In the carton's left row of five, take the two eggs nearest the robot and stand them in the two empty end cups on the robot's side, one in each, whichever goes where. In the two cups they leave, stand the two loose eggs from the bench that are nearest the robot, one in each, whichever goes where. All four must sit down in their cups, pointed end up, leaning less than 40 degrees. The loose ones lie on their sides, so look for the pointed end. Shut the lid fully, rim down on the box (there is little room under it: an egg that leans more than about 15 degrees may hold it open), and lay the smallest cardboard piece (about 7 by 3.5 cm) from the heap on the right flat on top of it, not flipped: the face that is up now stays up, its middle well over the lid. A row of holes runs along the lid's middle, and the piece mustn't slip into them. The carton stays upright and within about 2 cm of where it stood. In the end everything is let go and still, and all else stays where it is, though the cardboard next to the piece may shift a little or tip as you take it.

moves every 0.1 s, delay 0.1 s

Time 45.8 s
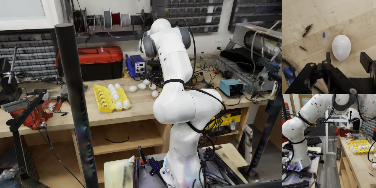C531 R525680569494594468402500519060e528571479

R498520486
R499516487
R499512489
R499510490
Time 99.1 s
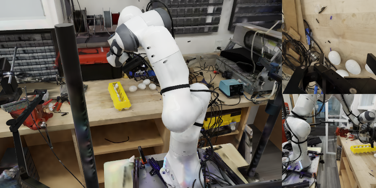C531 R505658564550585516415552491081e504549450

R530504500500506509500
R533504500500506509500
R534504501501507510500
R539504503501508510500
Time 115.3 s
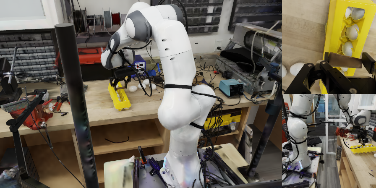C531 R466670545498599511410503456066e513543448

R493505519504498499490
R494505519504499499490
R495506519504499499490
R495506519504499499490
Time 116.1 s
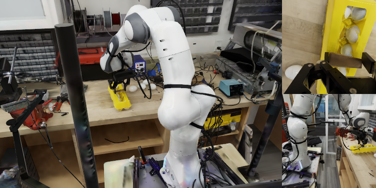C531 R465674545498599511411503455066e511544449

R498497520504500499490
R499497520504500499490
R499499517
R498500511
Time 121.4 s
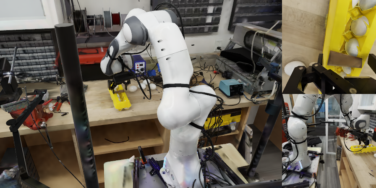C531 R464677550499599516411506455085e511547452

R500455498
R501442496
R501434495
R502439495
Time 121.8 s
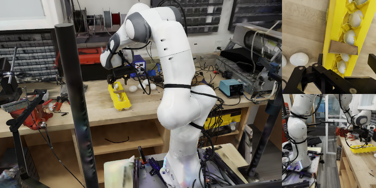C531 R464663551497599516410505456085e514543448

R502448494
R503464494499499497500
R502476495499499497500
R502488496498500497500
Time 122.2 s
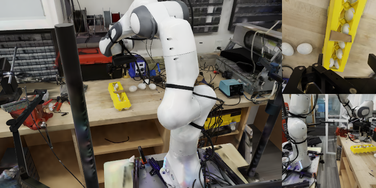C531 R464649551497599517411504455085e518538443

R502495497498500497500
R501498498499500497500
R501499498
R501499498
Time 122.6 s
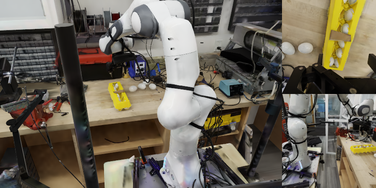C531 R464648551497599516411504455085e518538443

R501499498
hold
hold
hold
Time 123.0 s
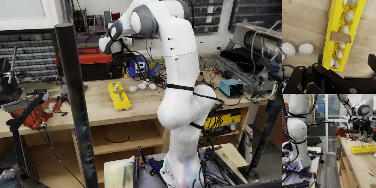C531 R464647550499599516411506455085e518538442

hold
hold
hold
hold
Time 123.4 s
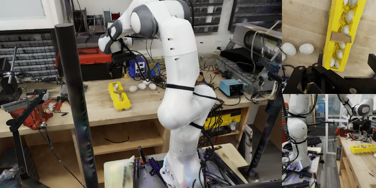C531 R464647550499599516411506455085e518538442

hold
hold
hold
hold
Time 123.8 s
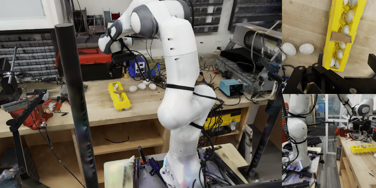C531 R464647550499599516411506455085e518538442

hold
hold
hold
hold
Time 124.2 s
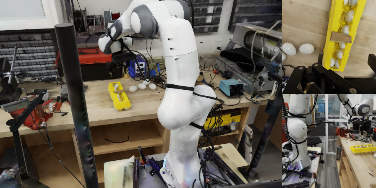C531 R464647550499599516411506455085e518538442

hold
hold
hold
hold
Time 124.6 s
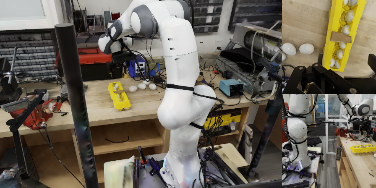C531 R464647550499599516411506455085e518538442

done
